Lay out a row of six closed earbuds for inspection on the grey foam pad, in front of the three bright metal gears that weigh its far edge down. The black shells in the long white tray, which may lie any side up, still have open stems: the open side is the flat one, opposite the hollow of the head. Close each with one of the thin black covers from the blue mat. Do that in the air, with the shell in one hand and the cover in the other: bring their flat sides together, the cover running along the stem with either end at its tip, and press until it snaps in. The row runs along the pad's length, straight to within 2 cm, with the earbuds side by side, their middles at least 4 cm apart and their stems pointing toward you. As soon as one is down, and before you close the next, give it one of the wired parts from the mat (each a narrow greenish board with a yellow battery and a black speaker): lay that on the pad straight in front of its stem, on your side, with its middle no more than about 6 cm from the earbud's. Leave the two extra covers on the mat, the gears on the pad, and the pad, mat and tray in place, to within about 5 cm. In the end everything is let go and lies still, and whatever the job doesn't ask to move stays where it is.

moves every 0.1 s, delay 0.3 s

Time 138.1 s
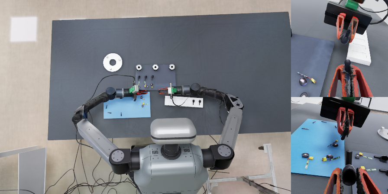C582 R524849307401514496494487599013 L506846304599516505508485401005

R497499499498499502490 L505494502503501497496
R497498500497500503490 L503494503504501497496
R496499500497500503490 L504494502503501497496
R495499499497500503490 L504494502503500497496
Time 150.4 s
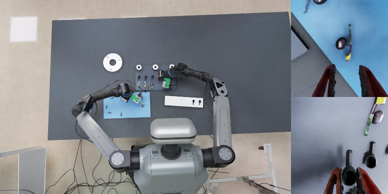C582 R526866335451587499413451499013 L476861301506600501445504417024

R498501500 L503505497499502502500
R498502500 L502505497499502503500
R498502500 L504504497
R498502500 L505505497
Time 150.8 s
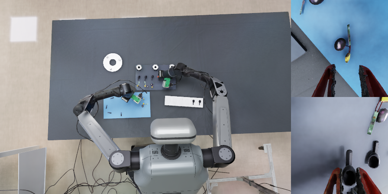C582 R526866336452587500413452497013 L475862301502600501443502418024

R498503499 L503506497
R498503499 L503505497
R498503498 L503503497
R498501498 L503502497
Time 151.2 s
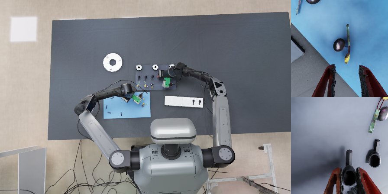C582 R526867337452588500412452497013 L475863301500600501443500418024

R498501499 L503503497
R498501499 L503502497
R498501498 L503502498
R498501498 L502501499
R498501499
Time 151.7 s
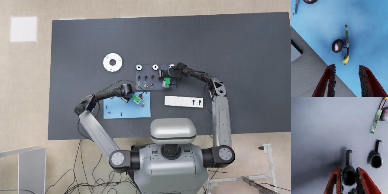C582 R526867337452588500412452497013 L475864300500600500443500418024

hold
hold
hold
hold
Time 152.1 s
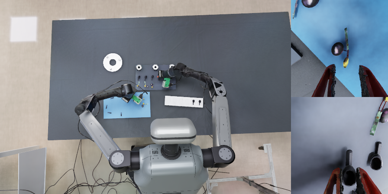C582 R526867336452588500412452497013 L476864300500600500442500418024

R501500500500500500516 L500501500500501500491
R501500500500500500516 L500503501500502500491
R501499500500500500511 L500504501500502500495
L500504501500502500500
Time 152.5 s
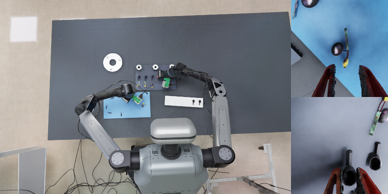C582 R526867336451587500413451497022 L476864300500600500441500419019

R503499500 L501503501500503500500
R504498500 L500503501
R505496500 L500503501
R507495501 L500503501501501500500
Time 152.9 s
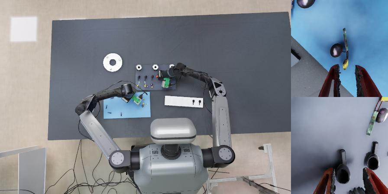C582 R525867336451587500413451497027 L475865300500600499439499421016

R506494501 L501502501
R505494501 L501502500
R504493501
R504493501
